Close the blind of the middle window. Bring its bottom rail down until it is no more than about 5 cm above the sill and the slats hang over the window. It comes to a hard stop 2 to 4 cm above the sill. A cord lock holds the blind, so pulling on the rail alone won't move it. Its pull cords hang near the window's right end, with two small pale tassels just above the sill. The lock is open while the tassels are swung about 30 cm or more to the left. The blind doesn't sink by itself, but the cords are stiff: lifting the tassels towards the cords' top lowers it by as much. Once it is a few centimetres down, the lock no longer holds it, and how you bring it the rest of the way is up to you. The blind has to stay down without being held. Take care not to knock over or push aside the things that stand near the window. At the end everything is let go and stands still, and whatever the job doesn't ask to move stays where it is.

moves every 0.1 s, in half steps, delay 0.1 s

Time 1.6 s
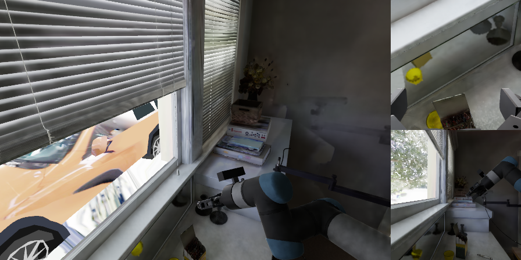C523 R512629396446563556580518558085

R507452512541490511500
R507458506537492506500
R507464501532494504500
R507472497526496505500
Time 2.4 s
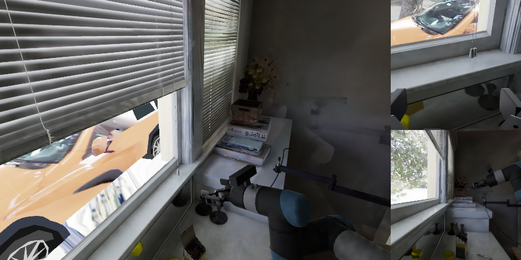C523 R514616398437534569574500567085

R500506500
R500506500
R500504500
hold
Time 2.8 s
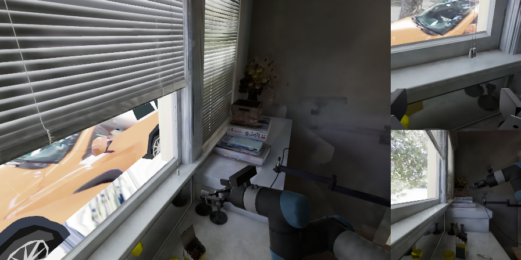C523 R514616398437534570574500567085

hold
R496500506
R482494525500494500500
R464486554501488502500
R444482584502480504500
R429488607502478504500
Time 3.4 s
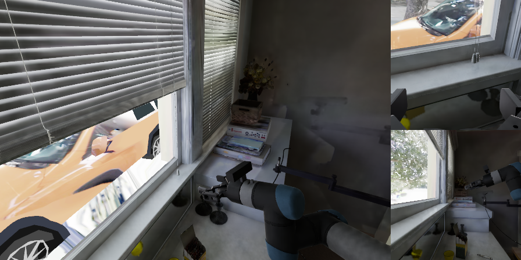C523 R510615404433533567571500571085

R422502625503474503500
R419520635504474505500
R421538639504472505500
R427554632504474505500
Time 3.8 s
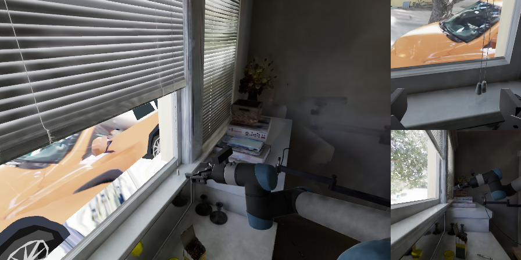C523 R496616426423531556559501581085

R437564619504474505500
R449568597504478505500
R463560574502484506500
R478540546502490504500
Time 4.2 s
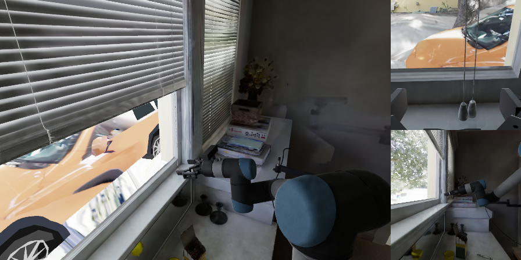C523 R485628446414527544545500589085

R489520522
R499504507
hold
hold
